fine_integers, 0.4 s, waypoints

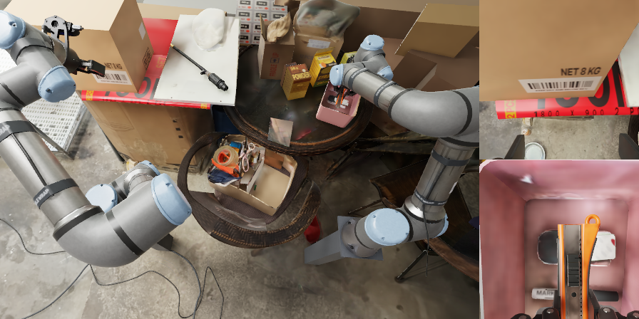R 658 -435 94, 0 3 -100, -29 -96 -3, 28. L 368 534 438, 48 1 -88, -1 -100 -2, 88. Camera -222 11 1081, 44 2 -90, 8 -100 2
65796,-43546,9434,-30747,4483,44,2767,36787,53433,43808,-30317,272,-7738,8759

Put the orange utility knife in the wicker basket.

58442,-37906,17230,-28896,11777,31,4,36787,53434,43810,-30317,272,-7738,8760
